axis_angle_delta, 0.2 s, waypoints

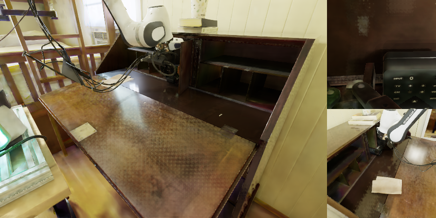R 700 -96 15, 30 -1 -95, 3 100 0, 68. Camera 88 -655 286, 61 63 -48, 72 -70 0

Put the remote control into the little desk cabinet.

position: 0.1 0.2 0.2; rotation: 0.08 -0.97 0.24 0.3; gripper: 6.8
